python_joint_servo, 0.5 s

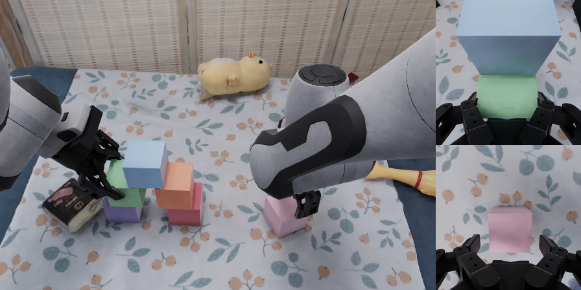R joints 19 2 1 -149 1 152 36, 413 -104 96, 0 1 -100, -89 -46 0, 85. L joints 0 4 15 -145 -49 127 97, 420 244 117, 1 -60 -80, -100 -1 -1, 65. Camera -56 23 804, 65 3 -76, 6 -100 1
right.servo_j([0.334, 0.042, 0.011, -2.607, 0.013, 2.653, 0.636])
right.gripper.move(0.085)
left.servo_j([0.005, 0.072, 0.253, -2.530, -0.855, 2.217, 1.689])
left.gripper.move(0.065)

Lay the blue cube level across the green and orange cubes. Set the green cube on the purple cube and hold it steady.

right.servo_j([0.333, 0.069, 0.009, -2.603, 0.001, 2.669, 0.638])
left.gripper.move(0.025)
